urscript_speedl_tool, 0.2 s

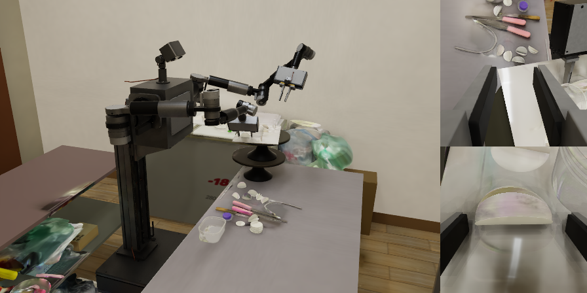R 134 659 1986, 14 72 68, 98 0 -20, 62. L 319 453 1949, -35 80 -48, -90 -14 41, 22. Camera 941, 0 34 94, 100 0 0

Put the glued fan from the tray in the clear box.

speedl(in_tool([0.000, 0.001, 0.002, 0.02, 0.00, -0.04]), a=5) # right
rq_move(112) # right
speedl(in_tool([0.000, 0.000, 0.000, 0.00, 0.00, 0.00]), a=5) # left
rq_move(185) # left
